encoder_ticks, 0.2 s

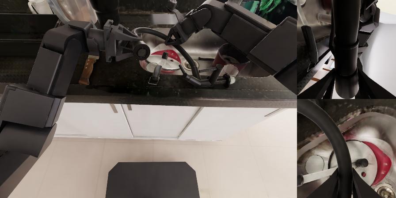R joints -62 23 62 -61 -70 27 56, 698 -60 193, 23 59 -77, 84 -52 -14, 20. L joints 35 -22 -20 94 119 45 -70, 558 56 280, -4 -99 -15, 23 -16 96, 39. Torso joints 60. Base. Camera 218 27 546, 50 -1 -86, -1 -100 0
1343,2314,2753,1351,1256,2353,2688,20,2444,1800,1816,3118,3407,2559,1247,39,60,0,0,2048

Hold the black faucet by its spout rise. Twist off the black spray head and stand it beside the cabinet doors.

1342,2312,2753,1353,1257,2354,2689,0,2413,1826,1853,3138,3400,2552,1243,0,60,0,0,2048
